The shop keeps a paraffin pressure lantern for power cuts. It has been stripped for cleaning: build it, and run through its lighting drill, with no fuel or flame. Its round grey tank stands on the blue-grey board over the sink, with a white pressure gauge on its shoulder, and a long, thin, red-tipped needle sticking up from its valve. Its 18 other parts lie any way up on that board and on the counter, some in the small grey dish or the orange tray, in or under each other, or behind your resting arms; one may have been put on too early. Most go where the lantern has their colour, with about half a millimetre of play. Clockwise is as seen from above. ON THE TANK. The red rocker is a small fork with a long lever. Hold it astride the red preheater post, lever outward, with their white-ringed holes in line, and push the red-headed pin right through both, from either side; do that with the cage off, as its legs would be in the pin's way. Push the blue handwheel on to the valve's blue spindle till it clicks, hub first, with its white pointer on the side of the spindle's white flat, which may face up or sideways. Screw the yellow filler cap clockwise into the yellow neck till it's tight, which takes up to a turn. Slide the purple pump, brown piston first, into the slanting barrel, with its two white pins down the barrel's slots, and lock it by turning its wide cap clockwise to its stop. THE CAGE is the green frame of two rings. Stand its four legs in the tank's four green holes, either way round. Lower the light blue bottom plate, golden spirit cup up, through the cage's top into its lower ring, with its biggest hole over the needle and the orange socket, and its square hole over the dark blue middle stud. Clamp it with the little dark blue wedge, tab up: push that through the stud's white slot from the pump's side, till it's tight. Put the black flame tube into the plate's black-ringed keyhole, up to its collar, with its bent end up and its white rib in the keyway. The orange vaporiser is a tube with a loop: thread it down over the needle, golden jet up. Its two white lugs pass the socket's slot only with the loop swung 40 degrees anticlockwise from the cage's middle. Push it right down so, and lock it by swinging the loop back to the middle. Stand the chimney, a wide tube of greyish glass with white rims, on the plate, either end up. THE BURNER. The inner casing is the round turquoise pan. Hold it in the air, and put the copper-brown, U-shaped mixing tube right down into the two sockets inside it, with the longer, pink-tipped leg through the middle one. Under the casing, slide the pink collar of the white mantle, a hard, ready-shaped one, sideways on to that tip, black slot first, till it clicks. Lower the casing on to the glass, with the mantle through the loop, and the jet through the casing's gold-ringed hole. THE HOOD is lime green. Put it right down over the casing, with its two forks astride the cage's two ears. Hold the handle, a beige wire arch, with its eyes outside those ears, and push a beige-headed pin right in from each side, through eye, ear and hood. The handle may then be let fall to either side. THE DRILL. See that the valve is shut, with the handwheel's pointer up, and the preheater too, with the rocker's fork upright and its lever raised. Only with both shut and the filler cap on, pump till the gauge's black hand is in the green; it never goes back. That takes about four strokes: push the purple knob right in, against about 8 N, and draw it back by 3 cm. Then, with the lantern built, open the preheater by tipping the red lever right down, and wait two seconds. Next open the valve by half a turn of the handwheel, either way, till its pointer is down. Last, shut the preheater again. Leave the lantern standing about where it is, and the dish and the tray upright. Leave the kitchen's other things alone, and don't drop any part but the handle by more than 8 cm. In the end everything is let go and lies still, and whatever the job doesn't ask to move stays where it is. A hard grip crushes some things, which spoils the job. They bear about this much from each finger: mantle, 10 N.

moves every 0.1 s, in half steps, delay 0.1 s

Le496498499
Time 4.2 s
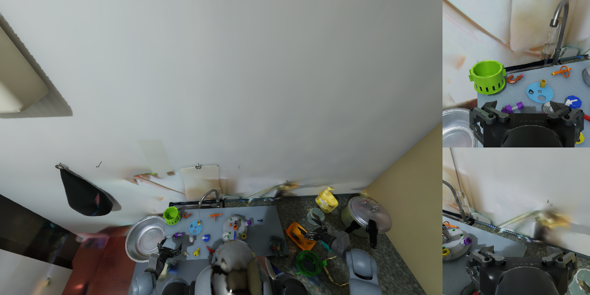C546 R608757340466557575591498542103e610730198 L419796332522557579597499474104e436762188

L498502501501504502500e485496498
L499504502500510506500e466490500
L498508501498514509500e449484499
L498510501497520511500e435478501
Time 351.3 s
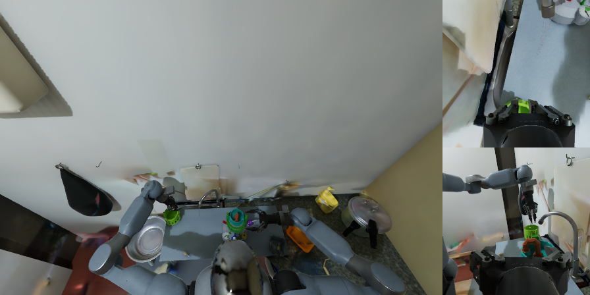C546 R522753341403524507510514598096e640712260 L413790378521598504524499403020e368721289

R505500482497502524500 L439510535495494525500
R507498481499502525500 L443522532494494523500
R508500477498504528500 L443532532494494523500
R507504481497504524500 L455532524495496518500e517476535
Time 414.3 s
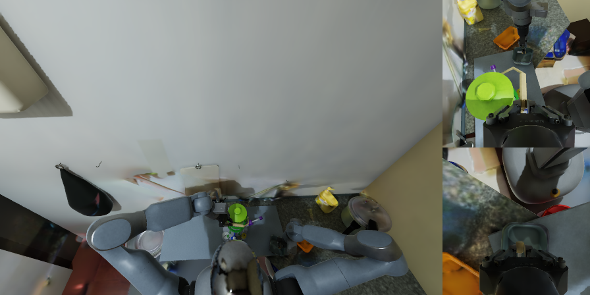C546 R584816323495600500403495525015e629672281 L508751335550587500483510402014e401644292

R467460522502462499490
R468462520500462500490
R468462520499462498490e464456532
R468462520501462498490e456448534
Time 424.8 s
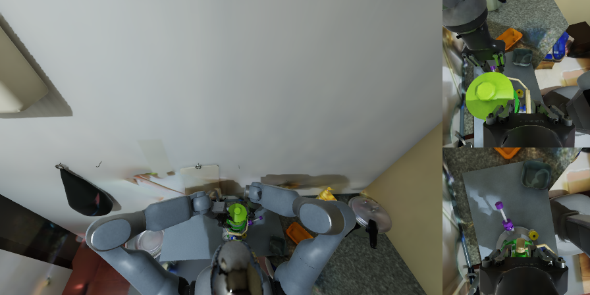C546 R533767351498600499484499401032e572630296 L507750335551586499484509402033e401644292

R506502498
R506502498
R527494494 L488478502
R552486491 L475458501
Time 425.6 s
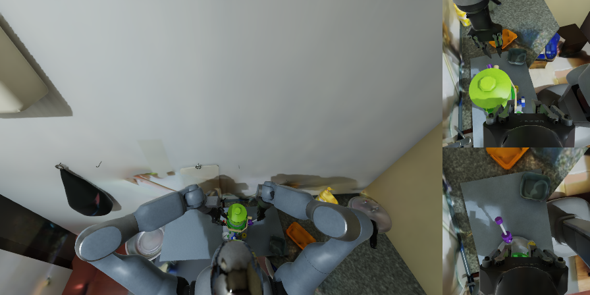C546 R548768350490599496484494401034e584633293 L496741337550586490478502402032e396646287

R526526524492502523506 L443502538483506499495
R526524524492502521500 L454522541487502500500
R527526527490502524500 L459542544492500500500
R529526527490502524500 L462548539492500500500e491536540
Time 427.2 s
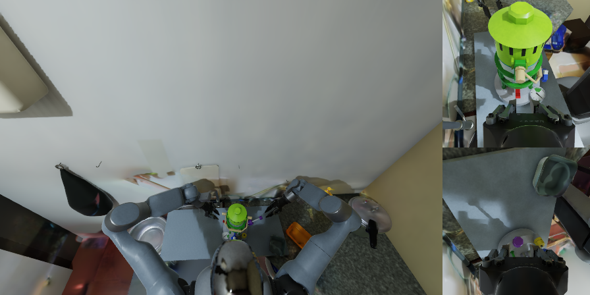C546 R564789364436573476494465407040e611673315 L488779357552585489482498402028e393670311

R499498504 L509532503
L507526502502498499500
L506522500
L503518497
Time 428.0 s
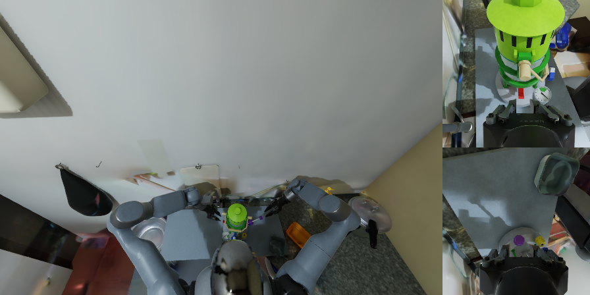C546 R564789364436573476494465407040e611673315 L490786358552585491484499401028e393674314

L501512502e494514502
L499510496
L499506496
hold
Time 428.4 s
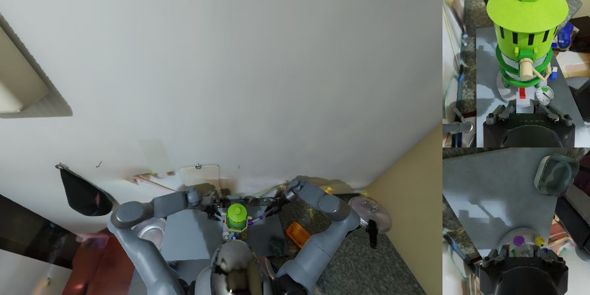C546 R564789364436573476494465407040e610673315 L491788358553585492484500401028e393675315

hold
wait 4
R488512495
R479524492502498501500
R476526484
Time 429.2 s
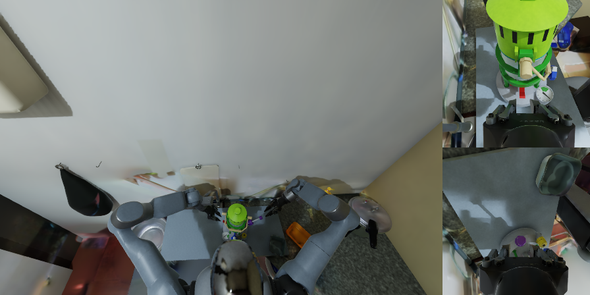C546 R563790365436574477494466406040e610673316 L491788358553585492485500401028e393676315

R481522485
R484516490
R487514491
R489510493
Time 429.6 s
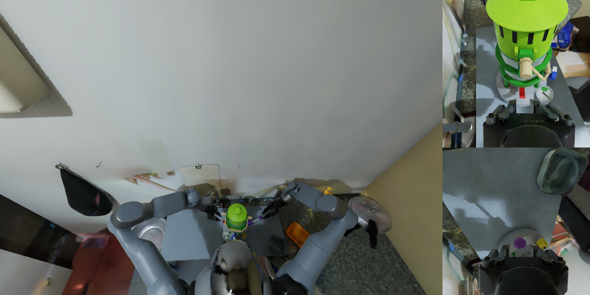C546 R560794363436573477495466406040e610674317 L491788358553585492485500401028e393676315

R492508494
R492508494
R492510494
R489510493
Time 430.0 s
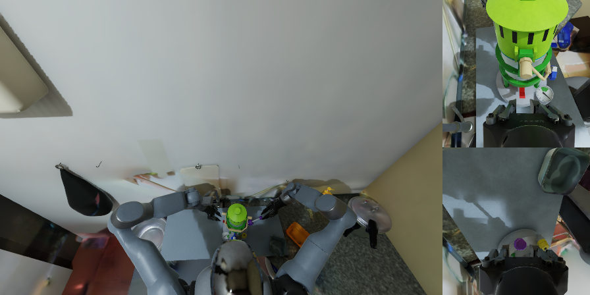C546 R558796363436573477495466406040e609675318 L491788358553585492485500401028e393676315

R489508493
R492506494
R496504495500498500469
R499504496500500500469
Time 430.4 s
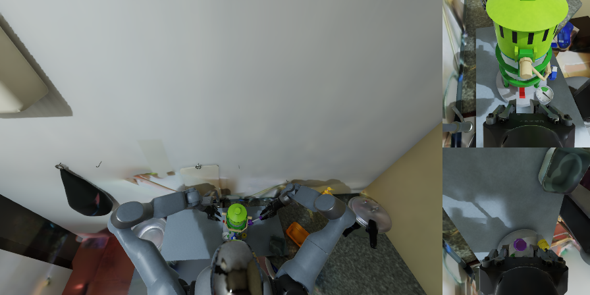C546 R557797362436573477495466406031e609675318 L491788358553585492485500401028e393676315

R497502497500500500478
R498502499500500500488
R499502498500500500488
R500500500500500500488
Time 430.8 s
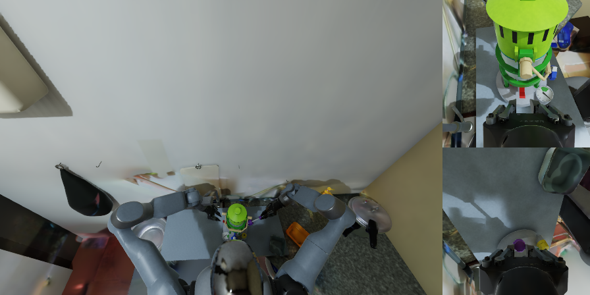C546 R557797362436573477495466406022e609675318 L491788358553585492485500401028e393676315

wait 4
R484510496
R471520494
R458530492
R455532490
R462526493
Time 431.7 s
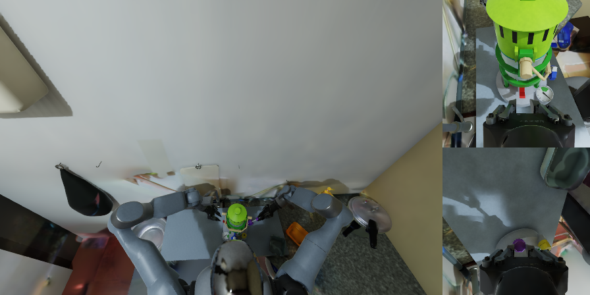C546 R551801360436573477496466406022e607676320 L491788358553585492485500401028e393676315

R472518496
R480514498
R482512497
R487508500
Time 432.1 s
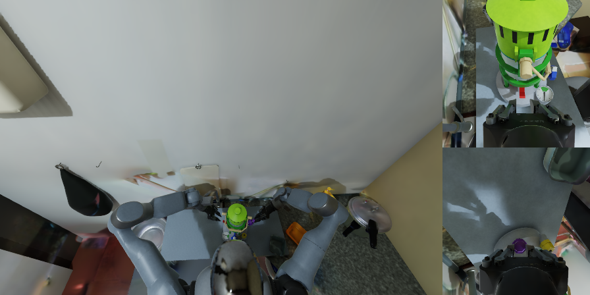C546 R546805359436573477496466406022e605678323 L491788358553585492485500401028e393676315

R492506500
R494504500
R494504500
R494504500
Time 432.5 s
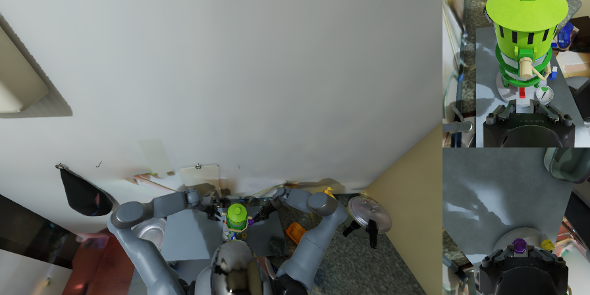C546 R545805359436573477495466406022e605678323 L491788358553585492485500401028e393676315

R494504500
R507494502
R521484506
R534478509
R534476509
R509494503
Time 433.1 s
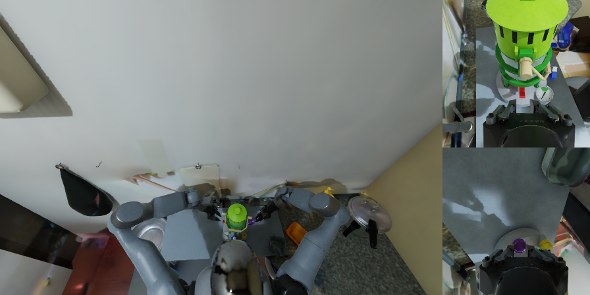C546 R549802360436573477495466406022e606677321 L491788358553585492485500401028e393676315

R487510500
R474518495
R474518495
R480514498
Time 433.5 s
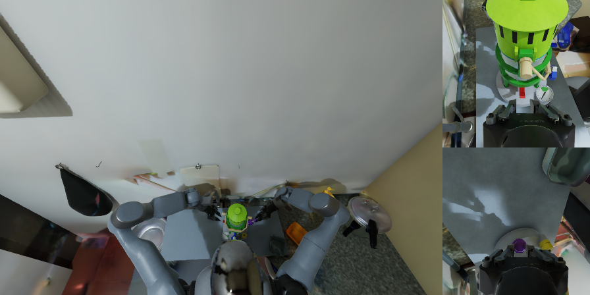C546 R547804359436573477495466406022e606677322 L491788358553585492485500401028e393676315

R483510499
R487508500
R491506498
R494504500
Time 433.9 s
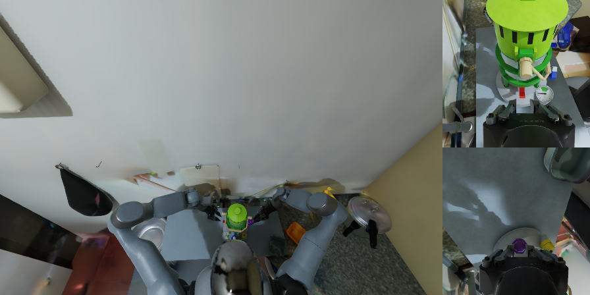C546 R545805359436573477495466406022e605678323 L491788358553585492485500401028e393676315

R494504500
R494504500
R494504500
R507494502
R521484506
R534478509
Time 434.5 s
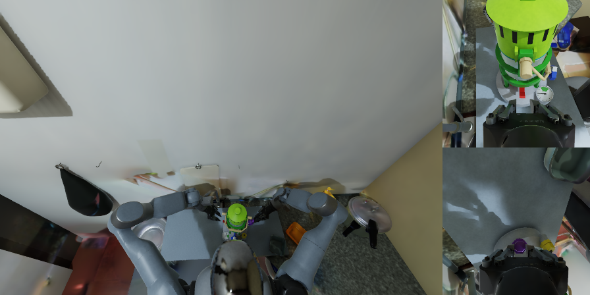C546 R546805359436573477495466406022e605678323 L491788358553585492485500401028e393676315

R534476509
R509494503
R487510500
R474518495
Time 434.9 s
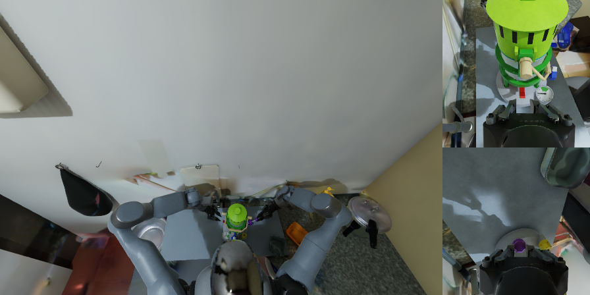C546 R550802360436573477495466406022e607677321 L491788358553585492485500401028e393676315

R474518495
R480514498
R483510499
R487508500
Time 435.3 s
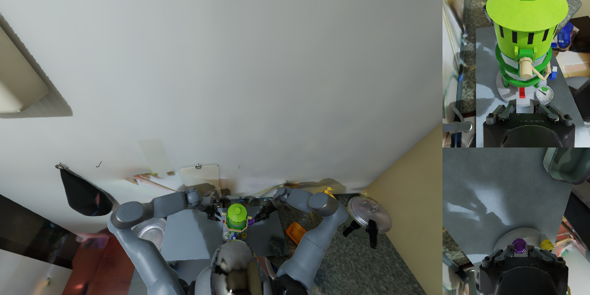C546 R546805359436573477495466406022e605678323 L491788358553585492485500401028e393676315

R491506498
R494504500
R494504500
R494504500
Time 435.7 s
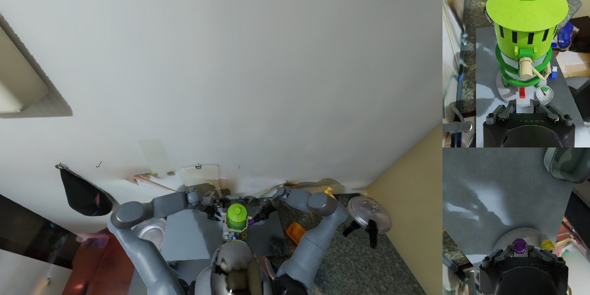C546 R545805359436573477495466406022e605678323 L491788358553585492485500401028e393676315

R494504500
R507494502
R521484506
R534478509
R534476509
R509494503e494492502
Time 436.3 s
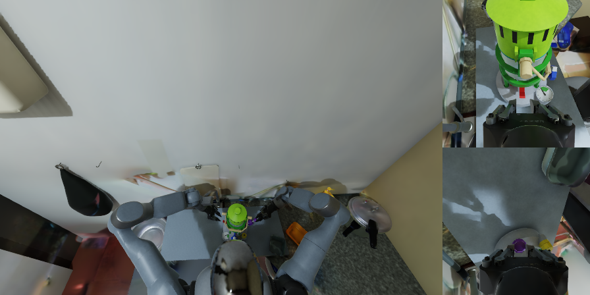C546 R549802360436573477495466406022e606677322 L491788358553585492485500401028e393676315

R485510498e485498513
R475518495
R476516497
R479514498
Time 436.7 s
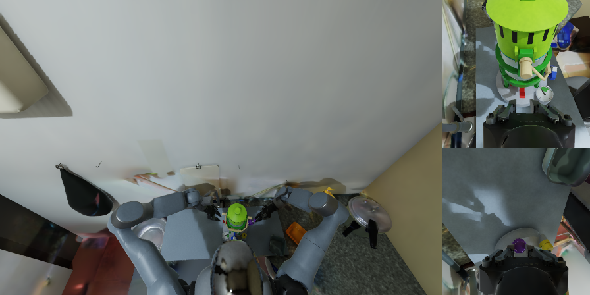C546 R547804360436573477495466406022e605677322 L491788358553585492485500401028e393676315

R482512497
R489508499
R492504500
R494504500
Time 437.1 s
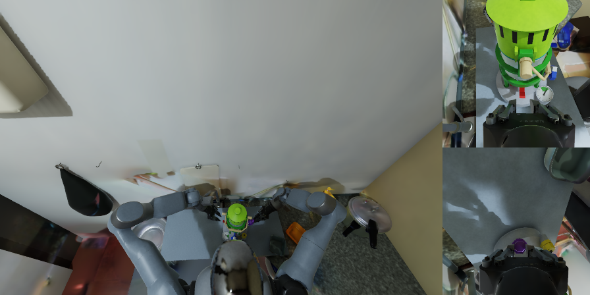C546 R545805359436573477496466406022e604677323 L491788358553585492485500401028e393676315

R494504500
R494504500
R494504500
R507494502
R521484506
R534476509
R534476509
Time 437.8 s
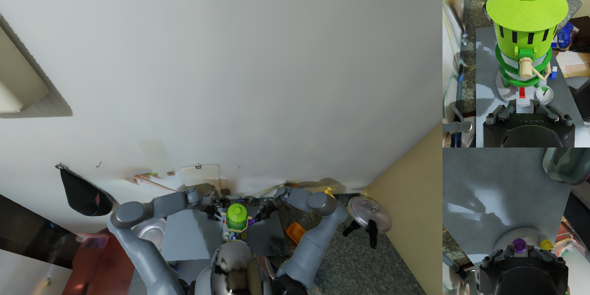C546 R548803360436573477495466406022e605677323 L491788358553585492485500401028e393676315

R521486506
R509494503
hold
hold
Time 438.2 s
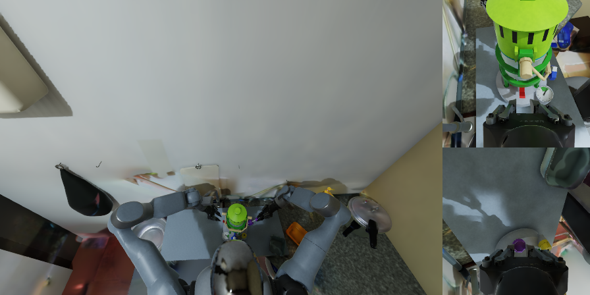C546 R551801360436573477495466406022e606676321 L491788358553585492485500401028e393676315

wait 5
R500500500500500500514
R500500500500500500509
R500500500500500500506
hold
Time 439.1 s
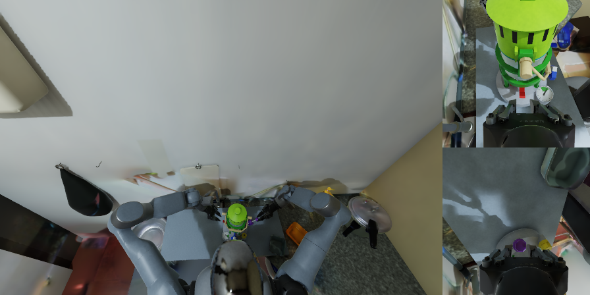C546 R551801361436573477495466406030e606675321 L491788358553585492485500401028e393676315

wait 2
R516480506
R535460512
R529458506501512496500
R509466489499524490500
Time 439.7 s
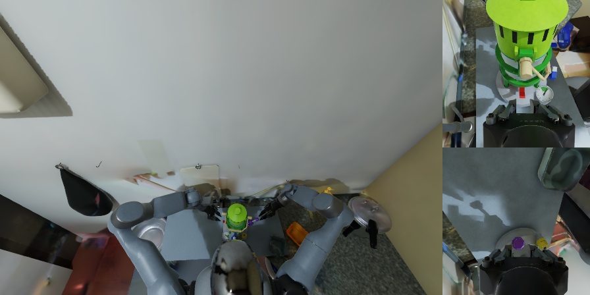C546 R555796362436574478494466406030e608673318 L491788358553585492485500401028e393676315

R487476464494530487526
R476482455492534488526
R471484446492534488518
R471484446494534487505
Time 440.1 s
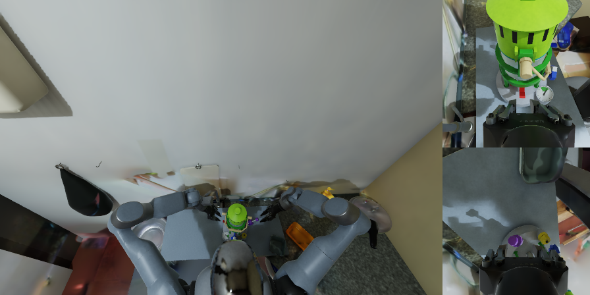C546 R555792357440580491468466412053e610663307 L491788358553585492485500401028e393676315

R470482448493534485500 L512520498
R471484446492534486500 L522540497498502499500
R471484446493534485500 L523542493
R473486445493534485500 L517530501
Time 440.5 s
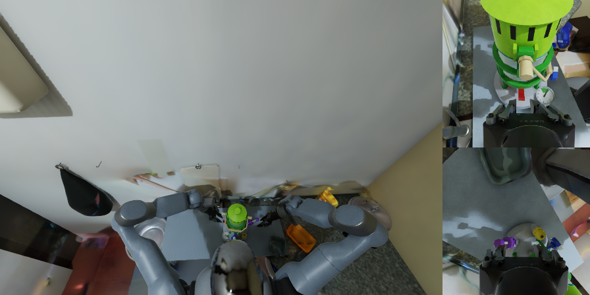C546 R550789349449586503442468425055e610653296 L493793357553584491484499401028e394678318

R473486445492532488500 L517524501e504524513
R474486447493532485500 L516524499e502526514
R469490451493534485500e463458480 L510516499500500500490
R463492453493532485500 L502506501500500500490
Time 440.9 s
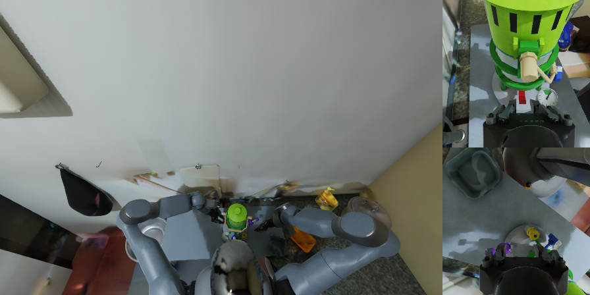C546 R545786340462591513418473449055e605644289 L496798357553584490484499401025e396682321

R459500462493528485500 L501500504500500500493
R453502470494526487500
R448508474494526487500
R443512477494524487500
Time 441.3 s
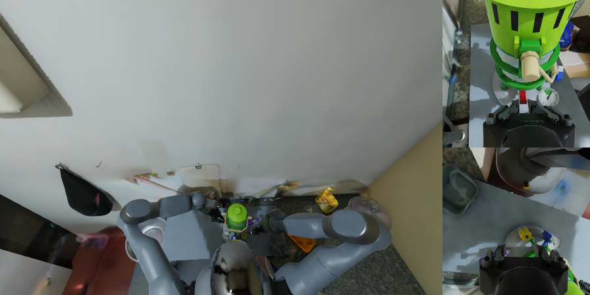C546 R537786335475595517406480471055e594638293 L496798357553584491484499401018e396682321

R442514480494524487500
R440514482495524489500
R440514482495524489500 L502500499500500500492
R439514485496524487500 L502500499500500500492
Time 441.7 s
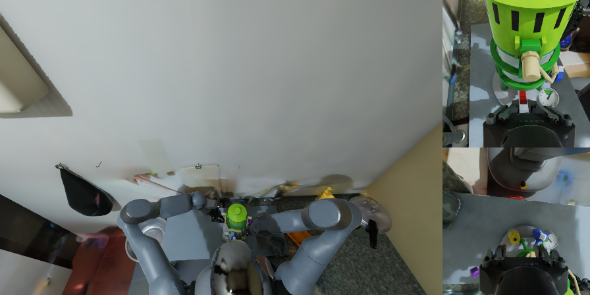C546 R527789332485597518401487489055e581637303 L497798357553584490484499401017e396682321

R443510490497522489500 L500500500500500500494
R449510490497520490500e469532555
R459508496498516492500e493540552
R467514493495510497500
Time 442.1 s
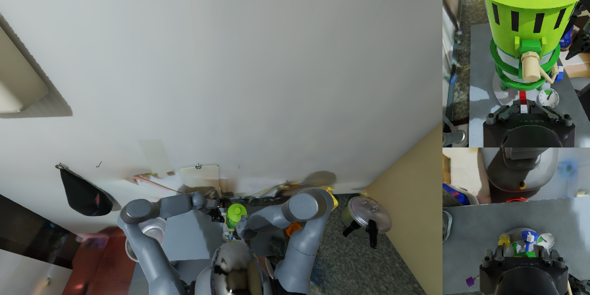C546 R517791331497598517400496507055e569640313 L497798357553584490484499401014e396682321

R477518501498506499500 L500500500500500500506
R485518498499504498500e503536537
R489514497499504498500e515540537
R486512496
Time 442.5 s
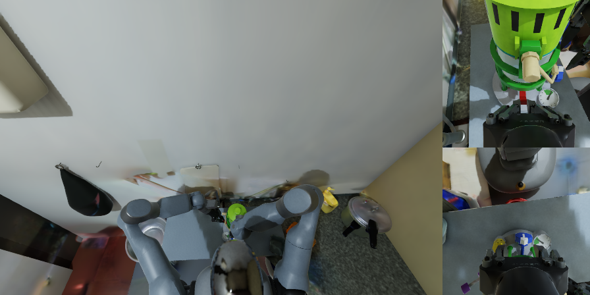C546 R514794330500599516401498512055e568646320 L497798357553584490484499401014e396682321

R489510499498502501500
R491510498499502498500e509530524
R491510498499504498500e514536527
R488510495
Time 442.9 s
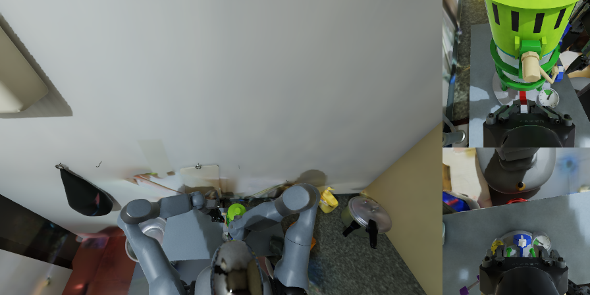C546 R512796330501599516401499515055e569651325 L497798357553584490484499401014e396682321

R491506498
R496502499
R496502499e509514508
R496500499e509514508
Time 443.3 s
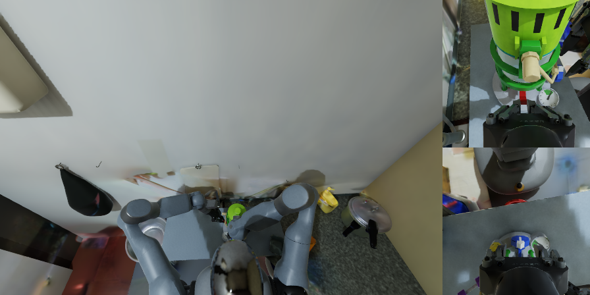C546 R512796330501599516401499515055e570654327 L497798357553584490484499401014e396682321

R495500497
hold
hold
hold
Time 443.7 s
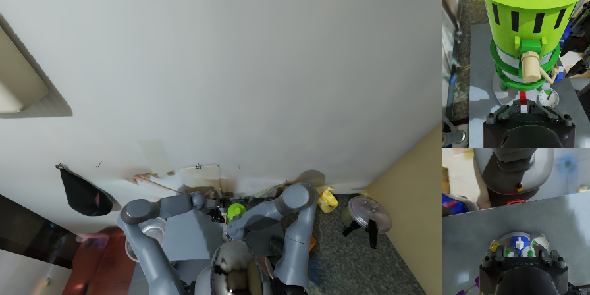C546 R511797330501599516401499515055e571655327 L497798357553584490484499401014e396683321

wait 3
L496508499
L490516501
L484528503
L482536501
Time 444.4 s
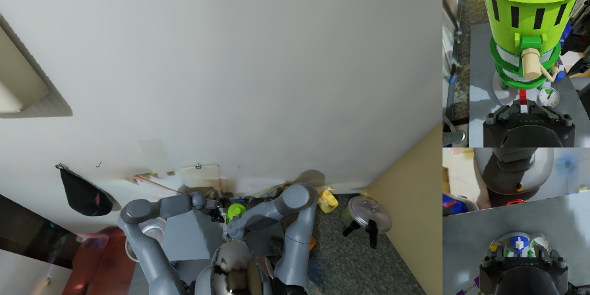C546 R511797330501599515401499515055e571655327 L496800357553584490483499401014e396683321

L484538503
L488536502
L492526500e492524500
L494522502e492522500
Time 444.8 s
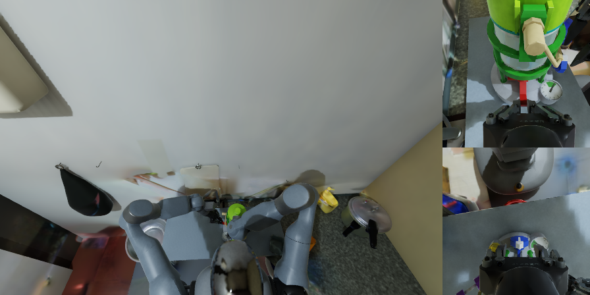C546 R511797330501599515401499515055e571655327 L494807358553584490483499401014e396687323

L498520501
L498520501
L498514501
L498512501
